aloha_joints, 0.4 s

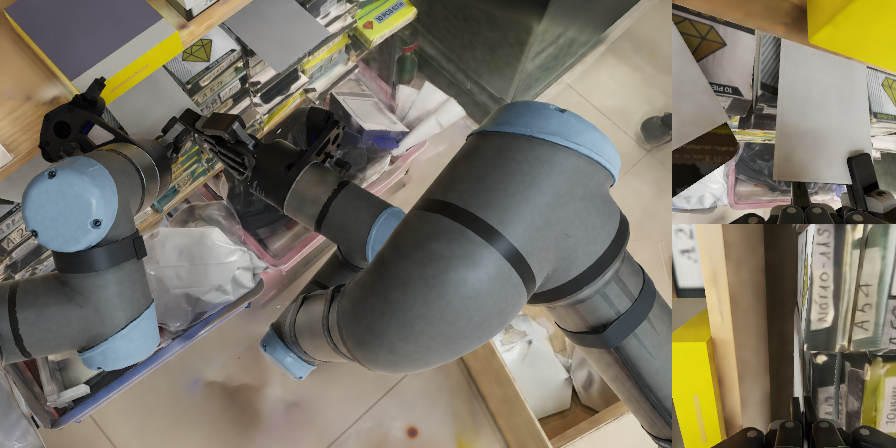R joints -50 -144 -106 70 95 90, 643 90 734, 71 71 0, 0 0 -100, 5. L joints -90 -103 -123 -9 79 -41, 600 125 730, 56 -18 -80, 45 -75 49, 0. Camera 124 10 1556, 38 -8 -92, -20 -98 0
[-1.572, -1.790, -2.148, -0.164, 1.387, -0.711, 0.00, -0.875, -2.520, -1.842, 1.224, 1.657, 1.567, 0.05]

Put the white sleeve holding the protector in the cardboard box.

[-1.560, -1.636, -2.219, -0.237, 1.397, -0.817, 0.00, -0.878, -2.487, -1.912, 1.261, 1.661, 1.567, 0.00]
